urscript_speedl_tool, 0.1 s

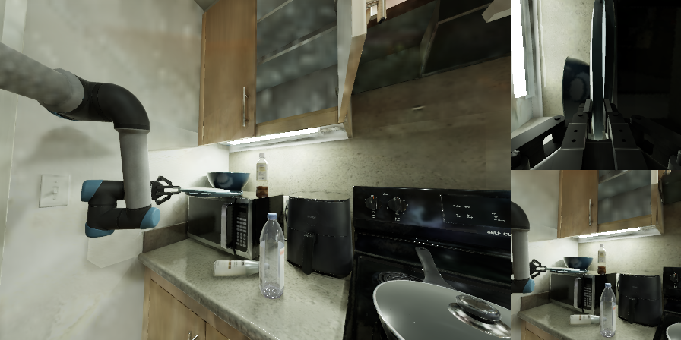R -372 58 761, 69 4 72, -3 100 -2, 13. Camera 370, 0 -6 100, 100 -1 0

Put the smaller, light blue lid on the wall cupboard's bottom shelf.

speedl(in_tool([0.000, 0.001, 0.008, 0.00, 0.00, 0.00]), a=5)
rq_move(165)
